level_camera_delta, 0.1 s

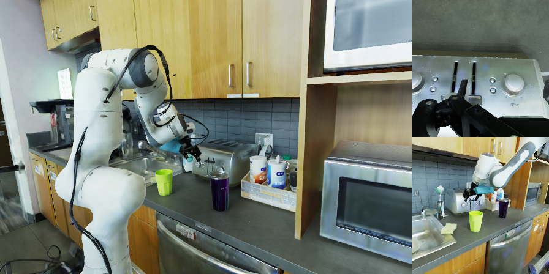R -78 335 1155, 34 86 38, -75 0 67, 86. Camera 485, -1 18 98, 100 3 0

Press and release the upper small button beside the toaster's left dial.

done
